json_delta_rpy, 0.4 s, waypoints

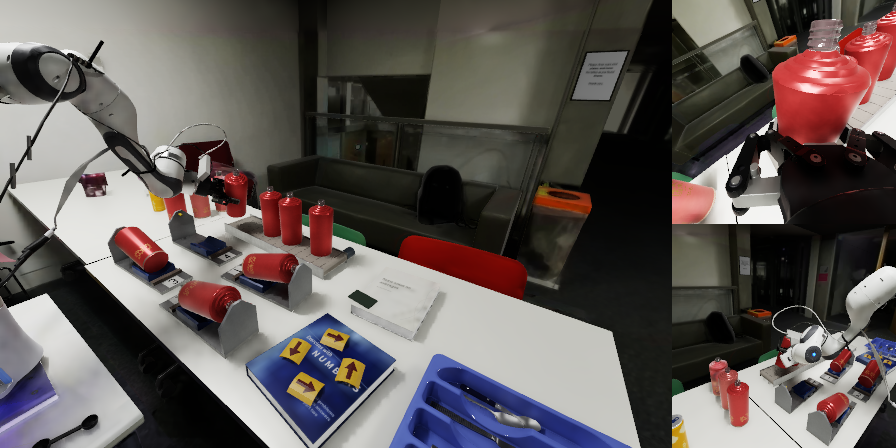R 728 204 189, 84 -37 -40, -50 -81 -31, 84. Camera 107 -782 570, 72 56 -41, 62 -79 2

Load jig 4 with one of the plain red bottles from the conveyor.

{"arm": {"position": {"x": -46.8, "y": -10.3, "z": 21.6}, "rotation": {"roll": 28.1, "pitch": -1.4, "yaw": -26.7}, "grip": 0.50}}
